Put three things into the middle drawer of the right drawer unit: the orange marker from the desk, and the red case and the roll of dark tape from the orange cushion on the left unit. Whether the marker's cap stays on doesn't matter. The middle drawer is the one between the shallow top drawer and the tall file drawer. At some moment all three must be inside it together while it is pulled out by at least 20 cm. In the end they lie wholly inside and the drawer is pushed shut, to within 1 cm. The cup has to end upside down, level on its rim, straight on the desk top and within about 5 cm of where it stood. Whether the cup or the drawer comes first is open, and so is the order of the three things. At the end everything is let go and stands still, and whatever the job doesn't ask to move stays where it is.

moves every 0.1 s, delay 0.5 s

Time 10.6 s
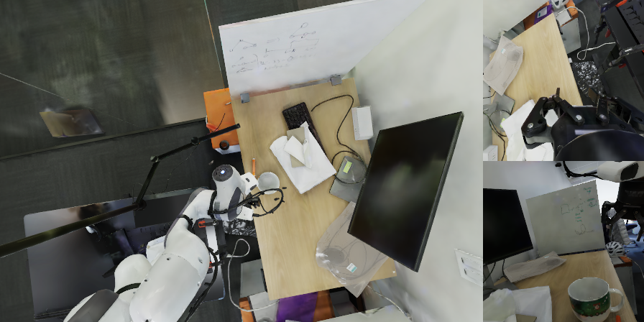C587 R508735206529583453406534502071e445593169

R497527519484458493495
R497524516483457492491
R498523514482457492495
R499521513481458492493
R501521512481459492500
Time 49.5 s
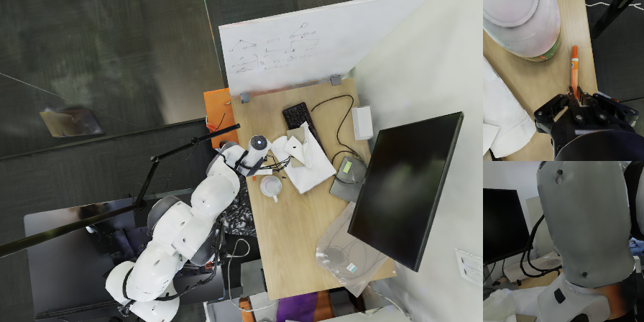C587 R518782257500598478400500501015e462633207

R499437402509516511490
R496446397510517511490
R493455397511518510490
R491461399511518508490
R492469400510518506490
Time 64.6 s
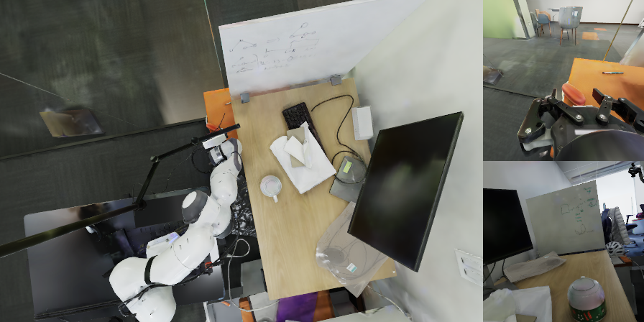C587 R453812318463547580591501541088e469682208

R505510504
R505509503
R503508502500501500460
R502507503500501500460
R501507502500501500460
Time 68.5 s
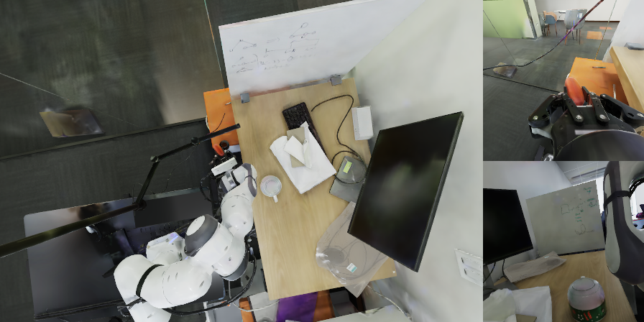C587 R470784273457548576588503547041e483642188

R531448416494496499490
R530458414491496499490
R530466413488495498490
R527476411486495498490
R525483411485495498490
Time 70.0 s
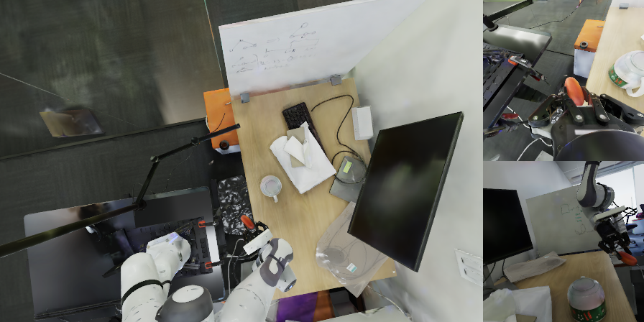C587 R508758178455575548582514555041e474607155

R502515404488497499490
R499518404488497499490
R495522405489496498490
R492525406490495497490
R487528407491495497490
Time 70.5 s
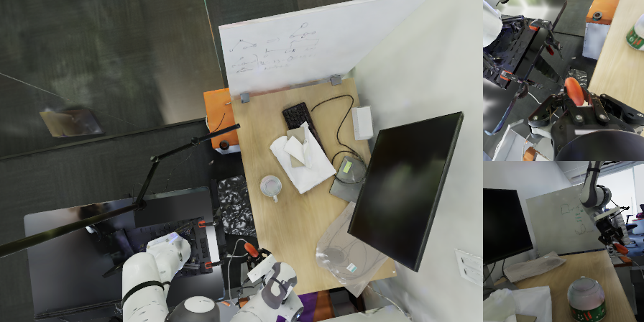C587 R512759142455583532581522554041e475608148

R484530407491496497490
R480533408492496497490
R478535409492496497490
R476538411492497497490
R474540413493497497490
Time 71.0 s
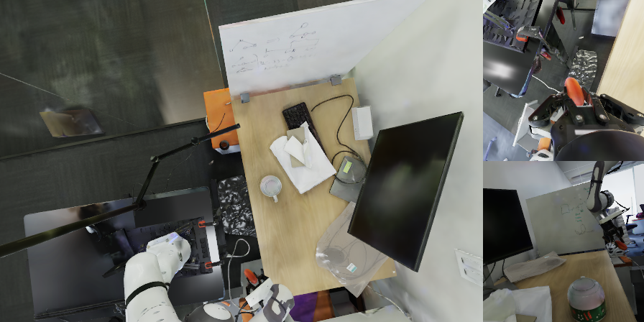C587 R510765106458589519582529549041e479613140

R473543415493498497490
R472546416493498496490
R471549418494499496490
R470553421494500496490
R471557425495501494490
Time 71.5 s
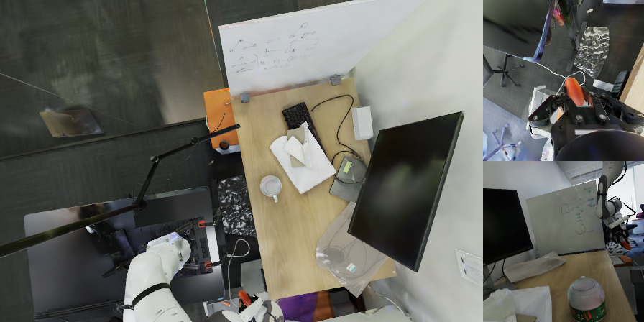C587 R502776072462592507584531543041e485624129

R472561427495501493490
R472567431495502491490
R472572434495503490490
R475580445497504486490
R479585454498505482490
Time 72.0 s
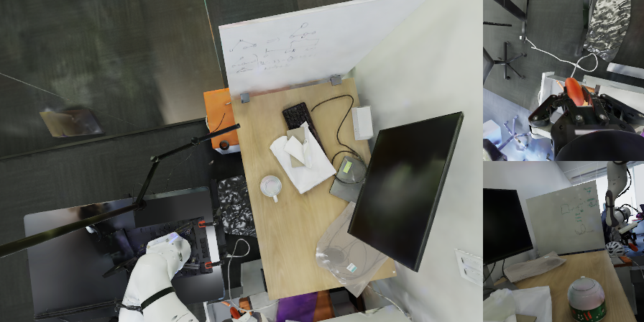C587 R488790040465594497587534537041e486639113

R488587473500505479490
R494586487501505477490
R502579497502504478490
R508571502501503481490
R511561501500501485490
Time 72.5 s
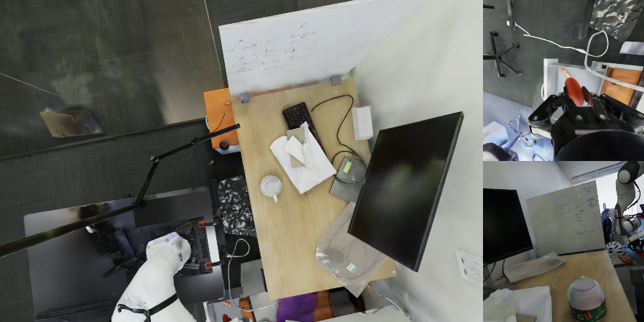C587 R474813016473596491592528528041e479660094

R512553500499500488490
R512545498499499492490
R511538495499499494490
R509529494498498495490
R508523495499499495490
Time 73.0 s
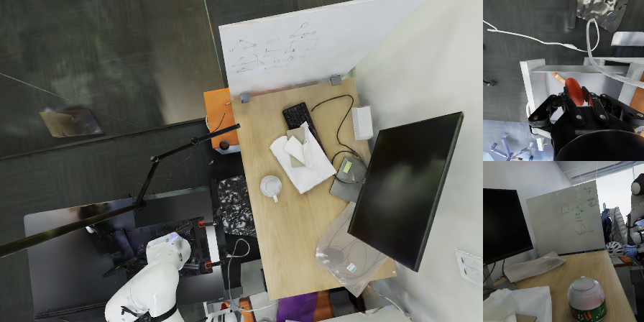C587 R469841015494600495598507521041e461681079

R506515495500499496490
R505509495500499496490
R504505496501499497490
R504503498501499497490
R503502499502499497516
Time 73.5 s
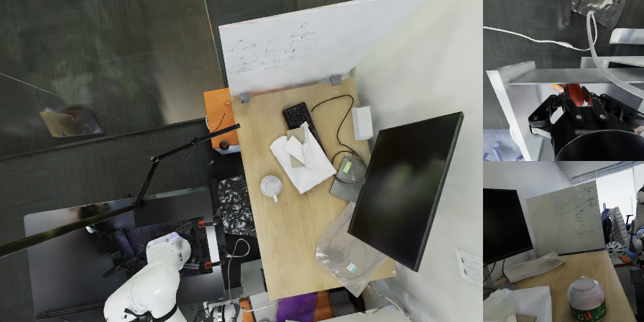C587 R471855016500600494598501520041e455696080

R503502501502499498516
R502502501502499498516
R501502501501499499510e493501497
hold
hold
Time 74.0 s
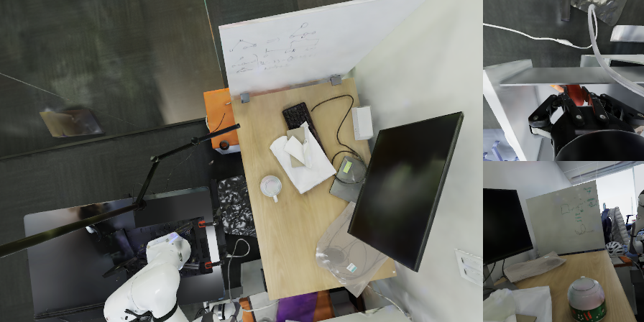C587 R472857015502600492598500520041e453700081

hold
hold
hold
hold
hold
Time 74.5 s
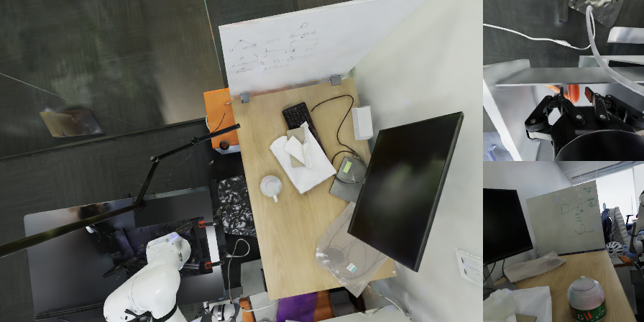C587 R472858015504600494598497521057e452701081

hold
hold
hold
hold
hold
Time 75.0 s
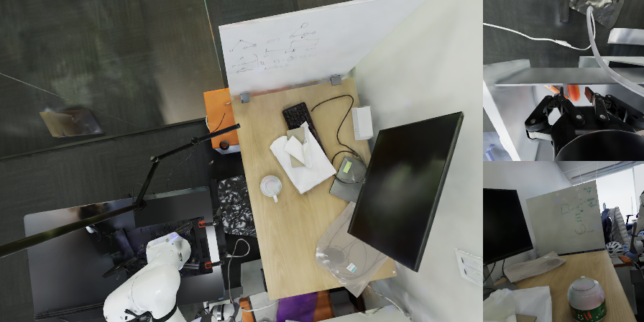C587 R473858015504600494598498522057e451701080

R498490500
R498480500
R493457500502498506500
R489435501505496510500
R484411504508491521500
R479395510512489530500
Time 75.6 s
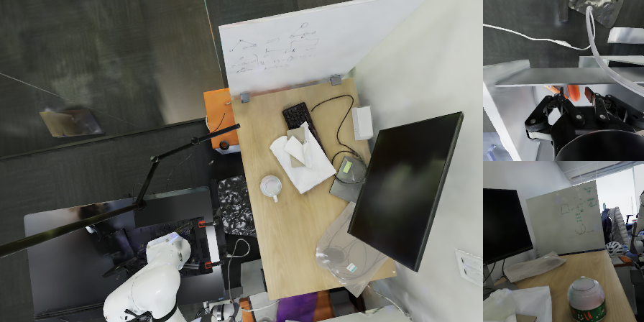C587 R473858015504600494598498521057e451700080

R483387524511485536500
R488385535509483538500
R499392552505482534500
R507401563502481530500
R514410572500480524500
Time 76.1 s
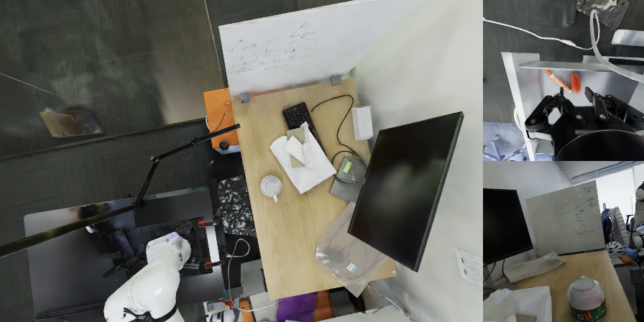C587 R470845011494600495596507527057e458688080

R519416577499479520500
R523422580499478517500
R526425582498477515500
R528430584498475514500
R529434585499474513500
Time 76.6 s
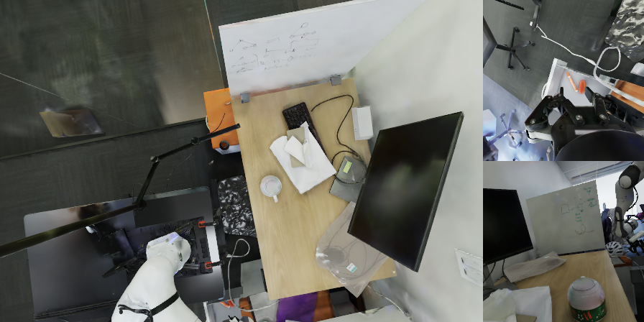C587 R473809019454589493575542551057e482662098

R530440586499472513506
R530445587499470514506
R529451588499468514508
R529455588499467514500e467459574
R526460589500466514500e461461568
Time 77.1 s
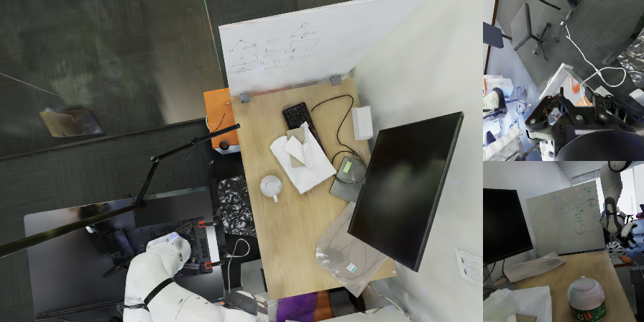C587 R488785043443576470543559568057e495645132

R524463589500465514500
R520466591500464513500
R517468592499463513500
R512472594499462513506
R507474594498461512506
